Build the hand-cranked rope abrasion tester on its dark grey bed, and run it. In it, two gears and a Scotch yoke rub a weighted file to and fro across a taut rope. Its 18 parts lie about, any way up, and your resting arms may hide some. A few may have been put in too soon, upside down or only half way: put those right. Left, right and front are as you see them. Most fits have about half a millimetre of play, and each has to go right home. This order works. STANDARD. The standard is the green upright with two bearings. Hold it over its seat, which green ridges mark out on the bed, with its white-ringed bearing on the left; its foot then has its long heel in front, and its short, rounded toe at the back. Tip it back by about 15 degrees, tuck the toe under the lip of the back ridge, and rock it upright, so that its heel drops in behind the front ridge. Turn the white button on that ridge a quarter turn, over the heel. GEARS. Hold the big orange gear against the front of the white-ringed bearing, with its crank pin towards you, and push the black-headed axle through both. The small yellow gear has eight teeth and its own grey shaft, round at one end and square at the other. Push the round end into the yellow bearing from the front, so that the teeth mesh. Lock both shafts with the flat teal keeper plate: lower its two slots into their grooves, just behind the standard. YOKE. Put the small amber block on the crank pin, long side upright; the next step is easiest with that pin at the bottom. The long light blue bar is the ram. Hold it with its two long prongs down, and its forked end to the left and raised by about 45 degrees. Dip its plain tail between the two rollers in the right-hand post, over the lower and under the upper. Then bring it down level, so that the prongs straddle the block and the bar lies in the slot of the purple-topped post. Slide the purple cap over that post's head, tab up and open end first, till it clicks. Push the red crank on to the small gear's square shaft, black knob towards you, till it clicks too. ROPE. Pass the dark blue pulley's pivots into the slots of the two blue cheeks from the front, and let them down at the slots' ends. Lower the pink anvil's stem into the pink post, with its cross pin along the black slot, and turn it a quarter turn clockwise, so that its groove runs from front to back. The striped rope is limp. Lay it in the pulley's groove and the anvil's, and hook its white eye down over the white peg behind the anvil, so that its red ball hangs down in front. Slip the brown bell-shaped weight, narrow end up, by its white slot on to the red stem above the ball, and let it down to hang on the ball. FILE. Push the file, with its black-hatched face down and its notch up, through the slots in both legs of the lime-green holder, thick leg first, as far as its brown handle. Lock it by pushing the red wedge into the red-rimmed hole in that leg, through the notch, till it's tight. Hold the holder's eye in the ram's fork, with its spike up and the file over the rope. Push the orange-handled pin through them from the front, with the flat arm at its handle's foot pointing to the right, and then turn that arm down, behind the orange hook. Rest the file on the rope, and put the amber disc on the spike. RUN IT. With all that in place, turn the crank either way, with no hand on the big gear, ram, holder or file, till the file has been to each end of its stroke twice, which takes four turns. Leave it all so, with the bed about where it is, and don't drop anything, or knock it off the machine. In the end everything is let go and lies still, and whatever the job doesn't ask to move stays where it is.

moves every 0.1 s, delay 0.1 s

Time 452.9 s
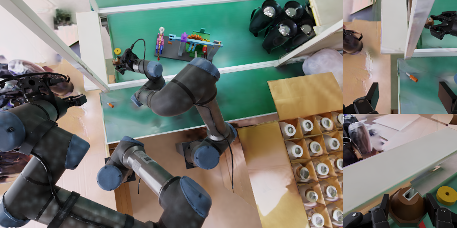C580 R435730366428550547555500584050 L413656289494588546598497518078

R559502511500547501490
R559502511500547500490
R560502511501547500490
R560503510501548500490
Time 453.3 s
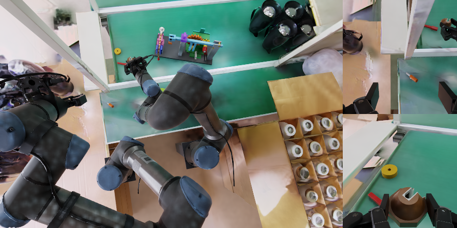C580 R454732370461551577589500545050 L413656289494588546598497518078

R559503509501546501490
R556502508501545501490
R547501507500537501490
R538500505500531500490
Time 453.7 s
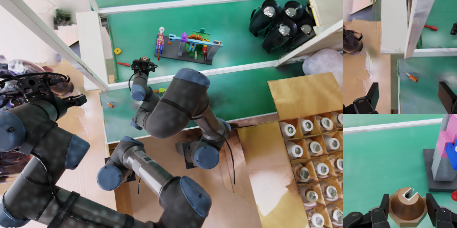C580 R477734374515550585598500482050 L413656289494588546598497518078

R526500504500520500490
R518499503501514500490
R508498502501506501490
R503497501
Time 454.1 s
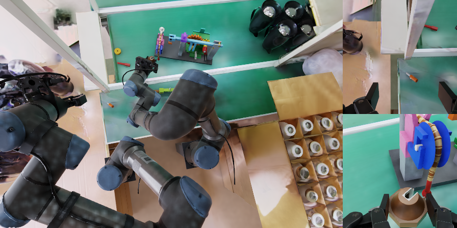C580 R484735375531550581593499464050 L413656289494588546598497518078

R500497501
hold
hold
hold
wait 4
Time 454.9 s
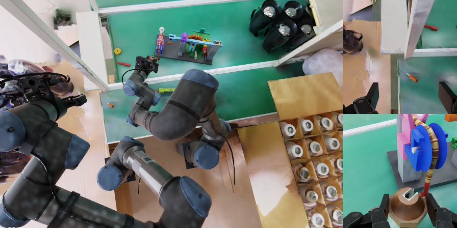C580 R485734375532550581593500463050 L413656289494588546598497518078

R502500500
R504500501
R506500502
R507500503
R508501503
R510501503
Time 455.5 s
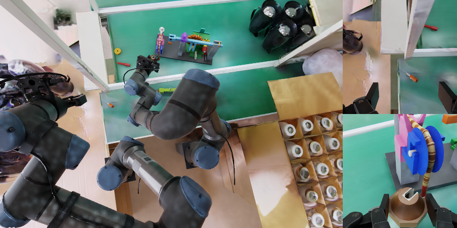C580 R487734376532550581593500463050 L413656289494588546598497518078

R511501504
R511502504
R511502504
R511502503
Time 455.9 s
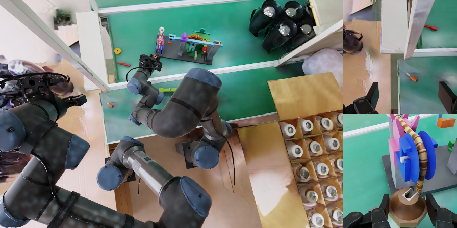C580 R490733378532550581593501463050 L413656289494588546598497518078

R511502503499499499490
R510503503
R509504503
R509504503
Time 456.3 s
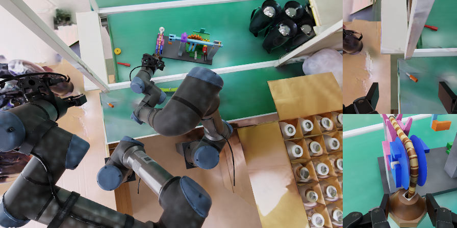C580 R494734379531550581593500464050 L413656289494588546598497518078

R506506502
R504508501
R501510499
R500511499
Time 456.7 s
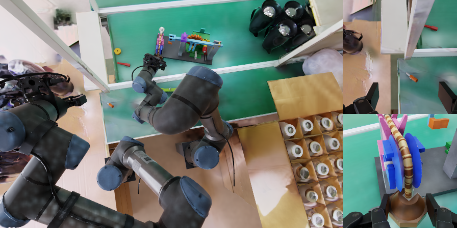C580 R495735380531550581593500464050 L413656289494588546598497518078

R499512499
R498512499
R498511499
R499511499
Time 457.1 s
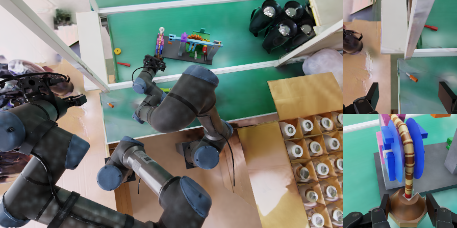C580 R495739379532550580593500464050 L413656289494588546598497518078

R500509499
R500507500
R500504500
R500503500
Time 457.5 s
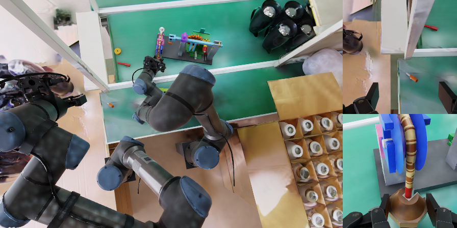C580 R495741379531550580593500464050 L413656289494588546598497518078

hold
hold
hold
hold
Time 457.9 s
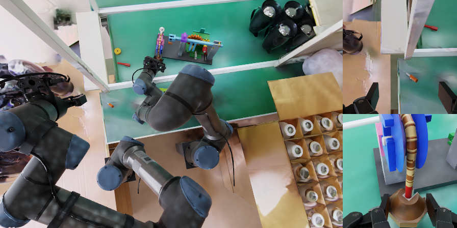C580 R495742379532550580593500464050 L413656289494588546598497518078

hold
R500500500500500500518
R500500500500500500518
R500500500500500500518
R500500499500500500514
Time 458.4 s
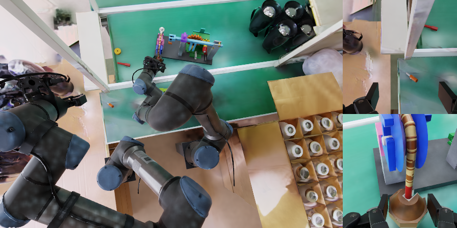C580 R495742379532550580593500464060 L413656289494588546598497518078

hold
hold
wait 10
R497497495 L508500502
R495493489 L516500503
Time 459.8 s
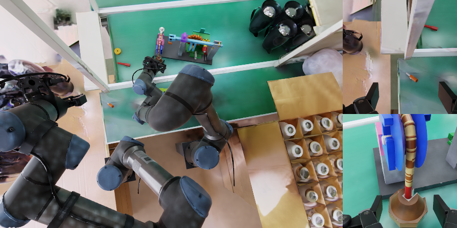C580 R495742379532550580593499464068 L413656289494588546598497518078

R491485475499502502500 L534500506
R490480466498504503500 L547501508
R496481462494510509500 L552501510
R504487465490515514500 L547501509
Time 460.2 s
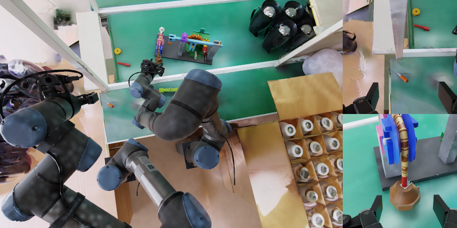C580 R492736368534554577591502459068 L428656292494588546598497518078

R513491464485522521491 L532500506
R516491460483526524491 L522501504
R518490457482530526487 L509501501
R517490456481530526494 L504501501
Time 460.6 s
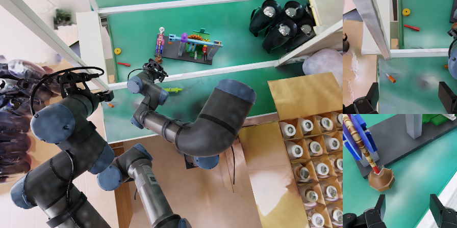C580 R498732354535577553572514432059 L437656294494588547598497518078

R517489457481530526490
R517489457481530527495
R516489459482529525491
R515490460483527524500
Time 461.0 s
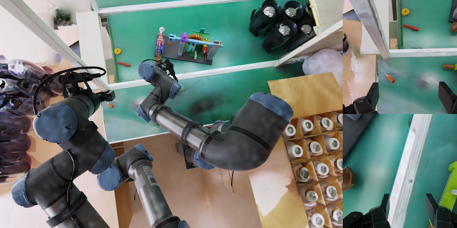C580 R504728338520596520536512407050 L437656294494588546598497518078

R512492467486522519493
R510493473488519516500
R506496483492512511500
R505497488495508508500
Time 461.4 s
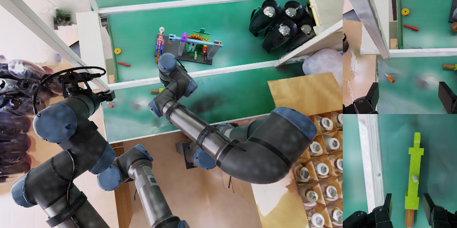C580 R508726329504600503512502401043 L437656294494588546598497518078

R502499495498503503500
R501499498
hold
hold
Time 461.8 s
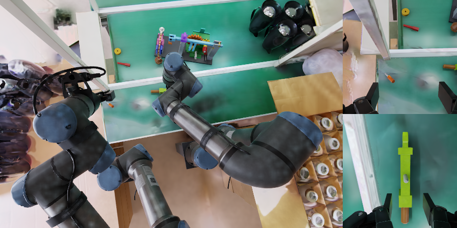C580 R509725326499600500508500400043 L437656294494588546598497518078

hold
R499508500
R499515500
R499530500
R499538500
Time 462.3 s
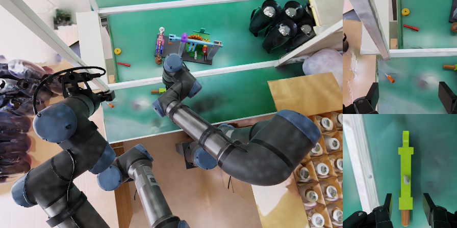C580 R509730327499600500507500400043 L437656294494588546598497518078

R500538500
R500530499
R500519499
R500513499
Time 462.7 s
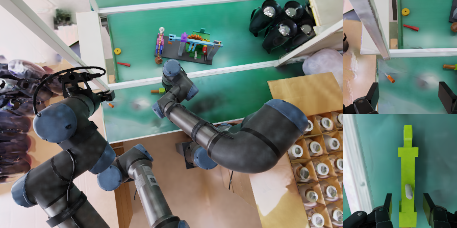C580 R508741327499600500507500400043 L437656294494588546598497518078

R500505500
R501503500
R501500500500500500460
R501500500500500500460
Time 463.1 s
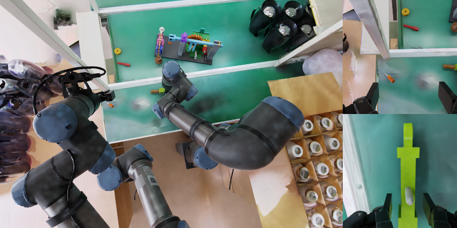C580 R508743326499600499507500400042 L437656294494588546598497518078

R500500500500500500460
R500500500500500500473
R500500500500500500482
R500500500500500500482
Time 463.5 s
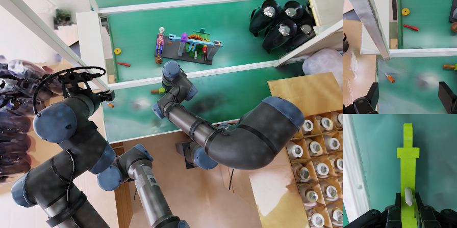C580 R508743326499600499507500400018 L437656294494588546598497518078

R500500500500500500482
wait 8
R500493500
R500485500
R501465503501497503490 L508501503501500498500
R503450506502495506490 L515502506502500495500
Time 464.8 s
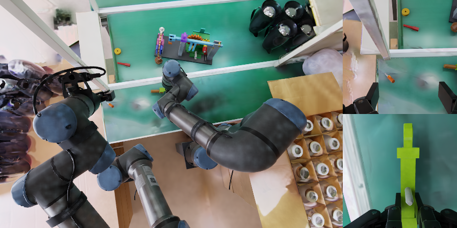C580 R509738326499600499508499400018 L437656294494588547598497518078

R509434514504485516490 L537506514505500488492
R513429521506477523490 L551508519507499483492
R518425526508471528490 L568511526510499477484
R517424526509471529490 L573511528510499475492
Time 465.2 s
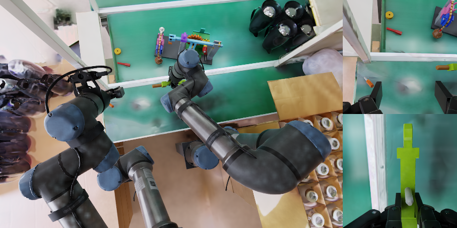C580 R513714333474597502531510406018 L454658301510584554596477518070

R517427524508472528490 L578511530511500473484
R516430523508473527490 L578511530510499474491
R514442520506478522490 L575511529510499475485
R512452517506481519490 L573511527509499475492
